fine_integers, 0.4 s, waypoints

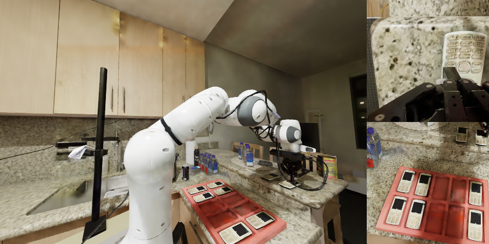R 736 -237 156, 0 0 -100, 30 95 0, 2. Camera -126 -287 467, 65 76 5, 76 -65 -1
73584,-23744,15645,4736,31027,10,237

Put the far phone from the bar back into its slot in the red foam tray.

73477,-22055,16340,4752,31051,-117,6274
